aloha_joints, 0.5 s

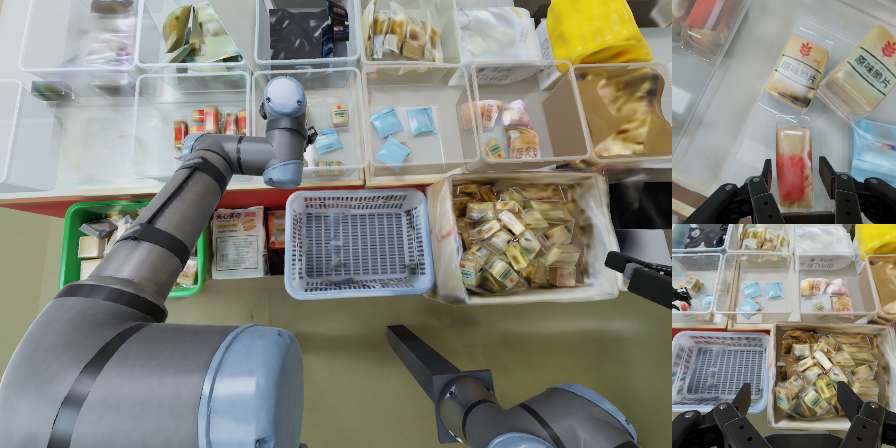R joints -72 -54 -113 -77 82 15, 374 -360 424, 47 1 -88, 2 -100 0, 87. L joints -96 -133 -81 -48 94 -33, 731 121 16, 13 6 -99, 47 -88 0, 53. Camera 381 37 728, 17 -4 -98, -6 -100 3
[-1.670, -2.326, -1.422, -0.843, 1.647, -0.584, 0.61, -1.258, -0.935, -1.972, -1.338, 1.436, 0.264, 1.00]

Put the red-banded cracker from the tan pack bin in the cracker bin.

[-1.674, -2.334, -1.439, -0.825, 1.652, -0.587, 0.43, -1.258, -0.935, -1.972, -1.338, 1.436, 0.264, 1.00]
